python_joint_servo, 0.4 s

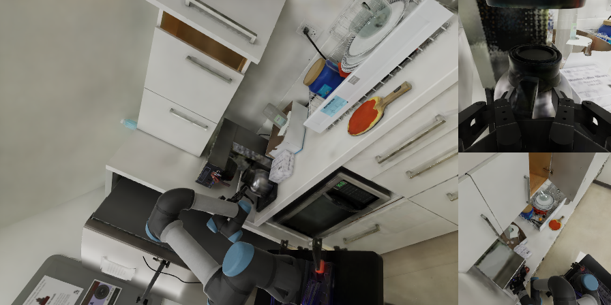R joints -128 -49 117 -212 -143 30, 423 439 155, 93 -11 -34, -11 -99 0, 47. Camera -83 -782 539, 49 86 -15, 31 -33 -89
arm.servo_j([-2.231, -0.853, 2.036, -3.705, -2.503, 0.515])
arm.gripper.move(0.047)

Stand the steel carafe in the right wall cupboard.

arm.servo_j([-2.231, -0.852, 2.035, -3.712, -2.500, 0.514])
arm.gripper.move(0.000)
